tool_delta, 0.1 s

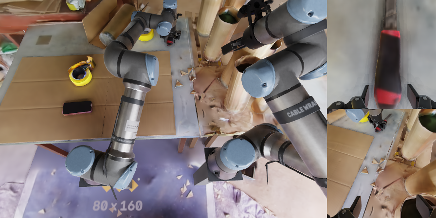R 258 520 520, -19 87 46, 93 0 38, 87. L 32 910 989, 2 99 17, 99 0 -14, 64. Camera 928, -1 89 45, 100 1 0

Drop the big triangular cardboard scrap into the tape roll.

R500500500500500500501 L502500489500500500499
